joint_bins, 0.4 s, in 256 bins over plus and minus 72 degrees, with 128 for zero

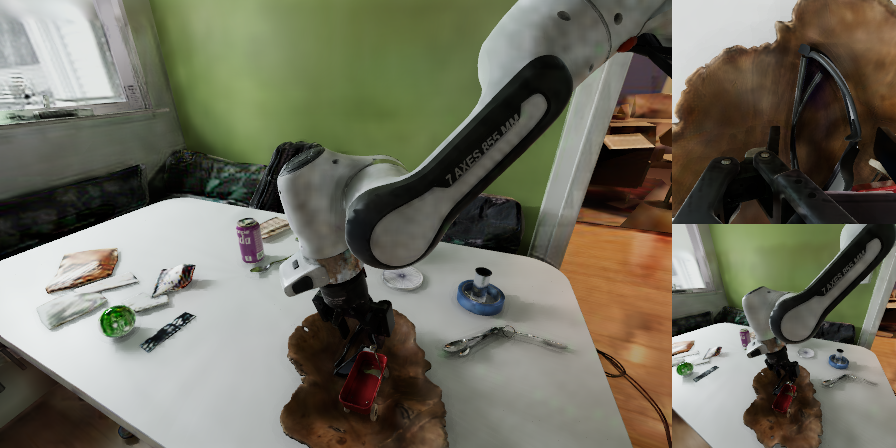R joints 8 52 28 -87 -35 120 -60, 566 302 39, -12 -23 -97, -93 -32 19, 70. Camera 292 581 459, 70 -57 -43, -65 -76 -4

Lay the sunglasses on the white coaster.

128 128 128 128 128 128 128 190
